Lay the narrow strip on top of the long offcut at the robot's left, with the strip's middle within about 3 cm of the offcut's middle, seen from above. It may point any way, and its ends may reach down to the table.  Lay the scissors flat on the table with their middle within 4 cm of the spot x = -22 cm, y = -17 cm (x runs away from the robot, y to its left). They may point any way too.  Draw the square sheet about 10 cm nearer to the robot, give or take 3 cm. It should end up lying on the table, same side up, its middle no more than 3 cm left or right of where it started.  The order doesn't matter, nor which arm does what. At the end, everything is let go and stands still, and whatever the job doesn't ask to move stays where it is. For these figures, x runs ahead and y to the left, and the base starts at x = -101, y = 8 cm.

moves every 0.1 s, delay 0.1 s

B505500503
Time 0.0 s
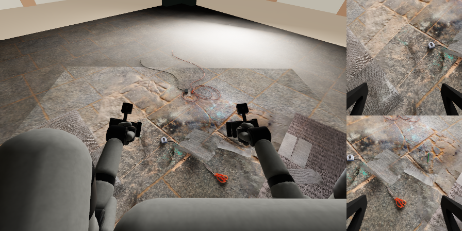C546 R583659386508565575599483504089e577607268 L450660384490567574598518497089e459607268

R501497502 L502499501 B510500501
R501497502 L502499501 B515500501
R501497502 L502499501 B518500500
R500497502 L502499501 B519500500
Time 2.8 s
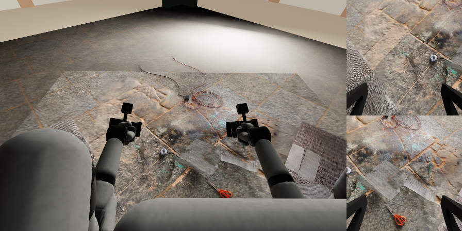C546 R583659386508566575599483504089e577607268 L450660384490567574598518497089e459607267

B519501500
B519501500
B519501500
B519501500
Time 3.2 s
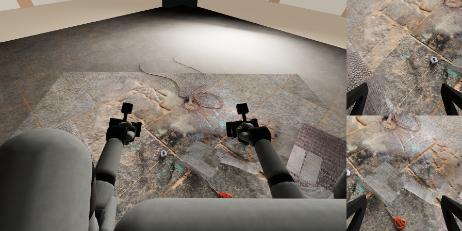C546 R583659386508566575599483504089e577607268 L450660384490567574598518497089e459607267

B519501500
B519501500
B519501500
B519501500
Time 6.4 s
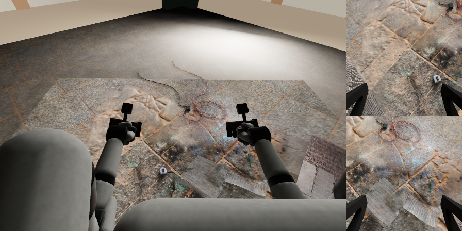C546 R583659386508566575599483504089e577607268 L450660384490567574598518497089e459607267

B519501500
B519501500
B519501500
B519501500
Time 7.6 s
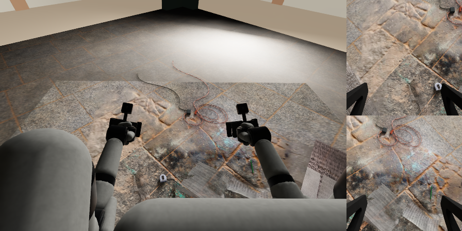C546 R583659386508566575599483504089e577607268 L450660384490567574598518497089e459607267

B519501500
B519501500
B519501500
B519501500
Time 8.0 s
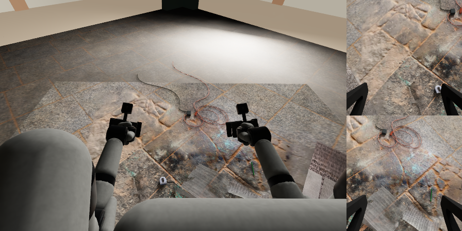C546 R583659386508566575599483504089e577607268 L450660384490567574598518497089e459607267

B519501500
B519501500
B519501500
B519501500
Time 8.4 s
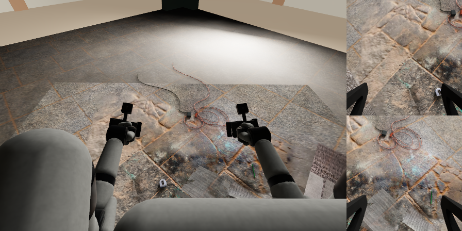C546 R583659386508566575599483504089e577607268 L450660384490567574598518497089e459607267

B519501500
B519501500
B519501500
B519501500
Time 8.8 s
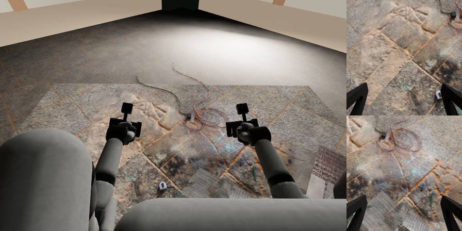C546 R583659386508566575599483504089e577607268 L450660384490567574598518497089e459607267

B519501500
B519501500
B519501500
B514501500
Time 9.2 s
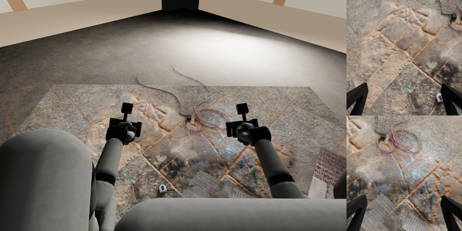C546 R583659386508566575599483504089e577607267 L450660384490567574598518497089e459607267

B509501500
hold
hold
hold
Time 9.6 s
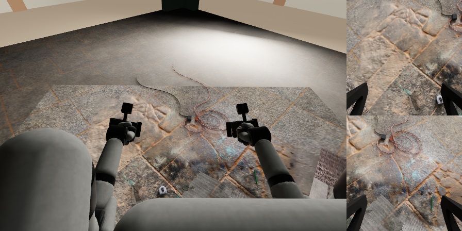C546 R583659386508566575599483504089e577607268 L450660384490567574598518497089e459607267

hold
R503512498498500500463 L506513498499505502460
R506524497496500501463 L513527495497509504460
R506523497496500500477 L512527493496509503472
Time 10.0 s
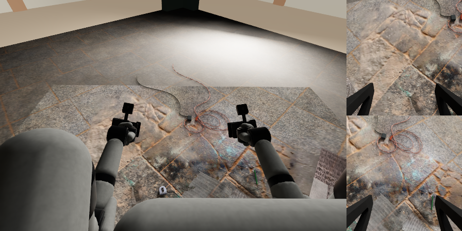C546 R584664384508568573599484504055e577607269 L453664384493567574598520491054e458606268

R506519499497500500500 L510525494497509503493
R506519502497500501500 L512527496497510505500
R506516502 L512525495497509503500
R506519499497500500500 L512524496497509503500
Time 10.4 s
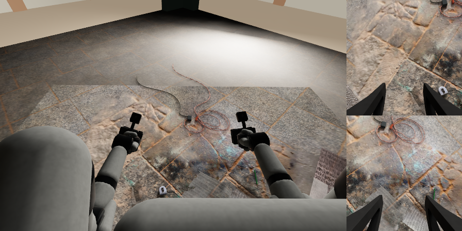C546 R587674383508572569599485505051e576605272 L457676381499571570595523478046e458605269

R505523499496500500500 L514525498497511504500
R505517501497501501500 L513522497497509503500
R505516502497500501500 L514522498498508503500
R505520502497500501500 L516525499498510504500
